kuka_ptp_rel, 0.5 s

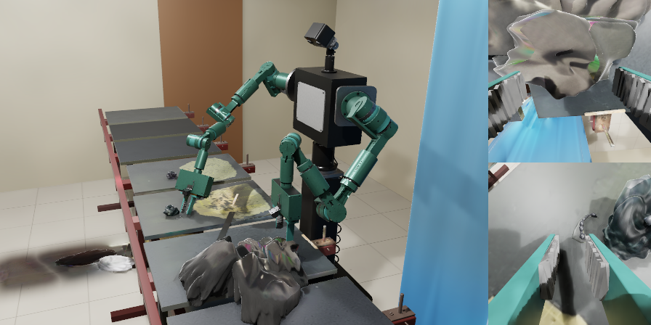R joints -35 93 46 -38 31 53 4, 592 -9 25, 41 31 -86, 63 -77 3, 24. L joints 50 71 -83 -109 -36 143 -37, 358 462 127, 0 -1 -100, -4 -100 1, 80. Camera 949 1673 863, -32 -88 -34, -94 35 0

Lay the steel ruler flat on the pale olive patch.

R: PTP_REL {A1 -1.19, A2 -1.66, A3 -1.79, A4 -5.79, A5 -0.34, A6 2.82, A7 3.27}
R: GRIP(23.1)
